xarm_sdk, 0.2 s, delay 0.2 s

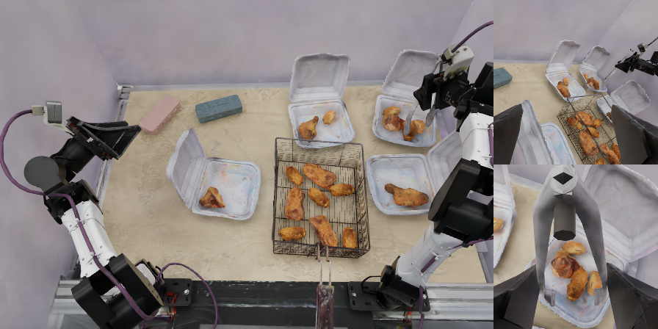R 507 -438 243, 89 27 -37, 33 -94 11, 64. L 292 317 376, 80 -59 13, -54 -62 57, 87. Camera -157 3 986, 50 6 -87, 3 -100 -5
right.set_servo_cartesian([507.4, -438.4, 242.8, 164.0, -67.1, 34.3])
right.set_gripper_position(621)
left.set_servo_cartesian([291.8, 316.6, 376.4, 77.4, -54.4, 64.0])
left.set_gripper_position(837)

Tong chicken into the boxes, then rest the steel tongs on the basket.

right.set_servo_cartesian([473.6, -374.2, 302.3, 162.2, -70.3, 45.4])
right.set_gripper_position(590)
left.set_servo_cartesian([291.9, 316.6, 376.3, 77.4, -54.4, 64.0])
left.set_gripper_position(850)
